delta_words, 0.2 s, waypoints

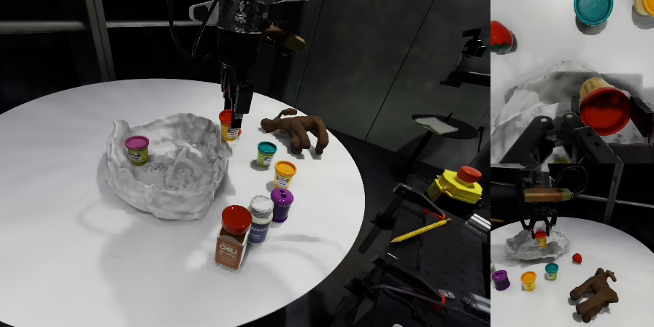R 4 225 474, 3 100 2, 31 1 -95, 50. Camera 366, 8 58 81, 99 -14 0

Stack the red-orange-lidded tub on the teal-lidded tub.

R right 49 up 8 away 14 tipnear 1 cw 8 tipleft 2 close 40
